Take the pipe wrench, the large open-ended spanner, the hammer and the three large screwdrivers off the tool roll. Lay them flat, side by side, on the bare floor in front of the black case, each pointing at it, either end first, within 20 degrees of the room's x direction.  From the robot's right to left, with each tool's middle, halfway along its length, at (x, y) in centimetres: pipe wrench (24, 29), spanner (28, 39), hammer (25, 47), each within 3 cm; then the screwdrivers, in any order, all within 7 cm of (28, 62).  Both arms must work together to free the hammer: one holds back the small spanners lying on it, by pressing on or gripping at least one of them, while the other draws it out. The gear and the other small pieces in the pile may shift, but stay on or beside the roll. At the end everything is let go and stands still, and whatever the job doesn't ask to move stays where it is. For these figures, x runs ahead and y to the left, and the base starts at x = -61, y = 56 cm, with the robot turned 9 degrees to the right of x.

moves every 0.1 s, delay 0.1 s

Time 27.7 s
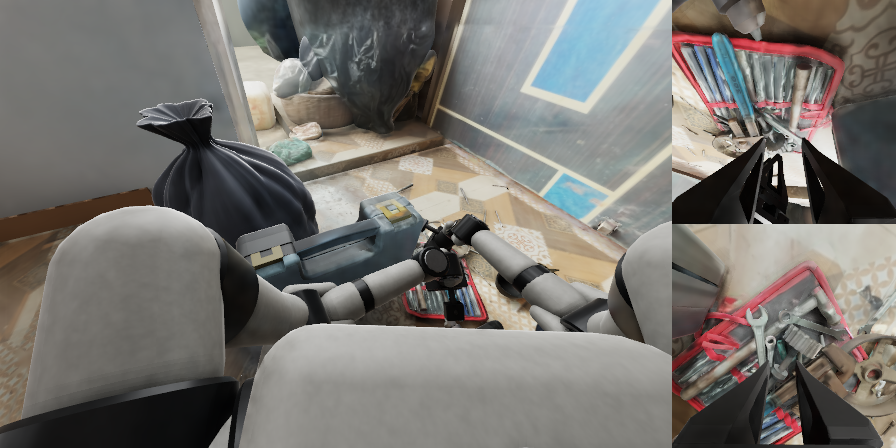C546 R575662365476595518558499582028e596582277 L574652337510594531401511499039e485591287

R494505491499497501500e503502495
R500499500
hold
hold
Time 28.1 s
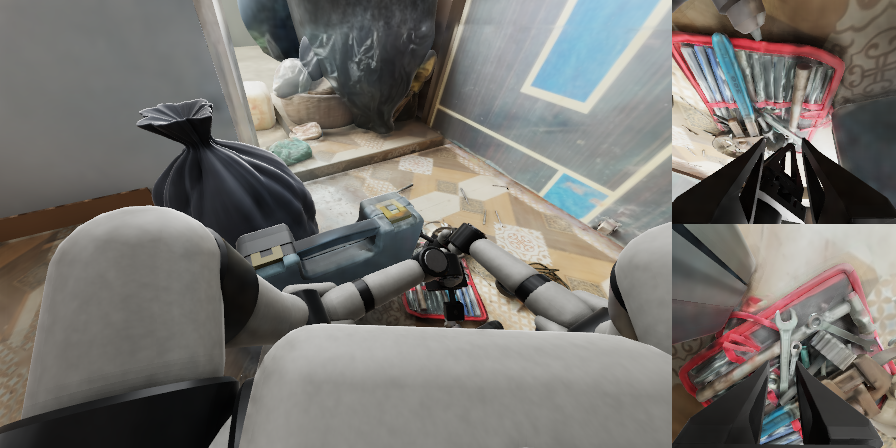C546 R572663363474595517556500583028e597582274 L574652337510594531401511499039e485591287

hold
hold
R499503503 L497511500499501499500
R497506504 L495521499499502498500
R497508505501501500500 L491532498499503498500
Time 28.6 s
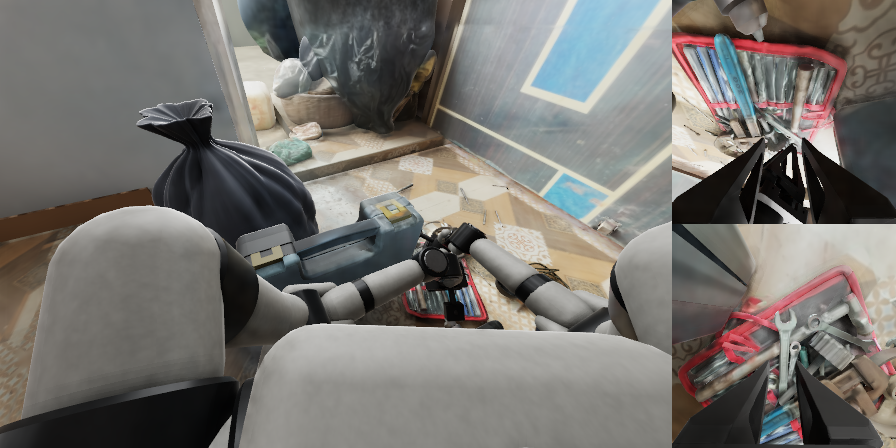C546 R572663363475595517555500583028e597583275 L574654337513594530401513500039e485591287

R496508505 L487537497499503498500
R497506504 L489528498
R498506505 L492523498500502499500
R498506506500501500500 L495521498500502498500
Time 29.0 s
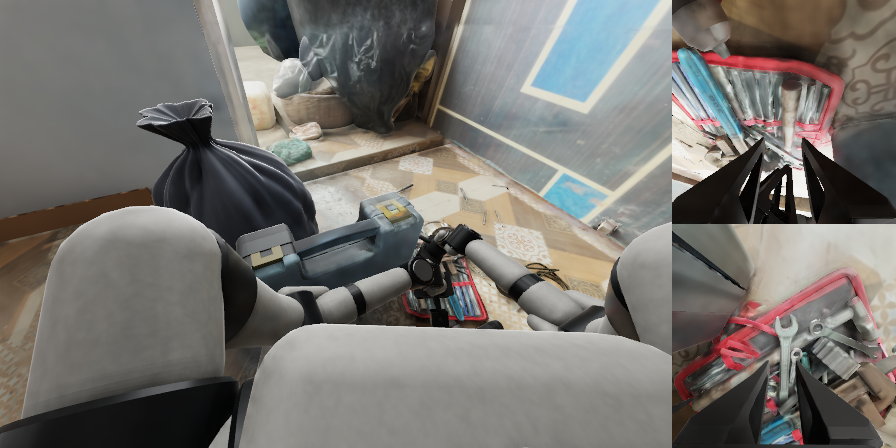C546 R571666364474595517556500583028e595584276 L570665337516594530401515504039e483591287

R498505505 L495516499
R498506505 L498513501
R498509504 L501512503
R498510504 L502513503
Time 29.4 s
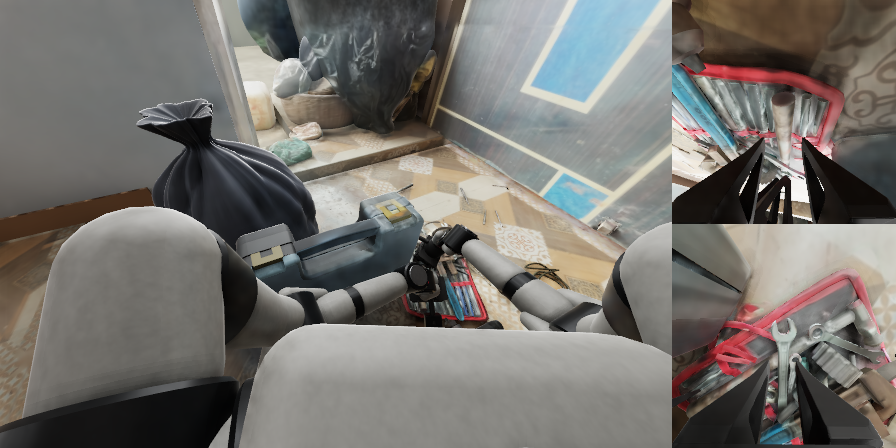C546 R570668365474595516556501583028e593584277 L569671337516594529401515505039e484591287

R498508504 L504509503
R499507504 L503508503
R499504504 L502506502
R499505503 L501506502
